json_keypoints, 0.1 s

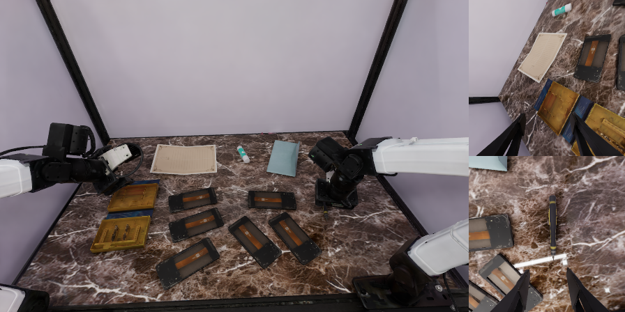R 231 -310 75, 29 -8 -95, -28 -96 -1, 51. L 344 273 163, 65 -35 -68, -75 -46 -48, 62. Camera -183 1 622, 77 -7 -63, -10 -99 -1
{"right": {"points": [196.3, -300.7, 189.8, 241.3, -276.1, 75.6, 221.3, -344.4, 75.2]}, "left": {"points": [266.9, 315.0, 245.0, 313.9, 254.6, 143.9, 375.1, 292.0, 183.0]}}

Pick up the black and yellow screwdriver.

{"right": {"points": [205.6, -302.2, 186.6, 253.0, -280.9, 72.9, 232.3, -347.7, 73.2]}, "left": {"points": [269.4, 311.5, 252.5, 315.2, 248.0, 153.0, 376.6, 282.9, 191.6]}}
